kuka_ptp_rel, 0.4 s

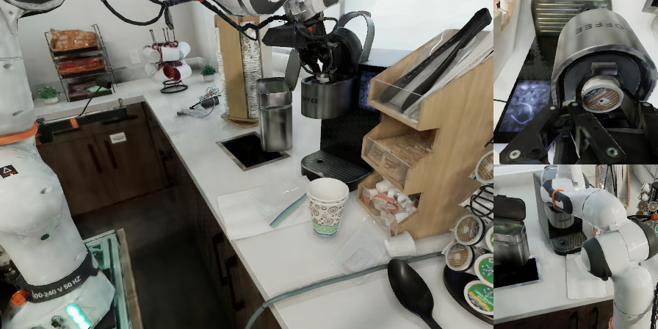R joints 21 10 -17 -99 4 134 -5, 716 60 302, 42 4 -91, -11 99 0, 49. Camera 192 -551 488, 35 80 -49, 89 -45 -10

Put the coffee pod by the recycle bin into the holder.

PTP_REL {A1 -0.19, A2 -0.14, A3 0.22, A4 -0.11, A5 -0.09, A6 -0.02, A7 0.06}
GRIP(9.2)
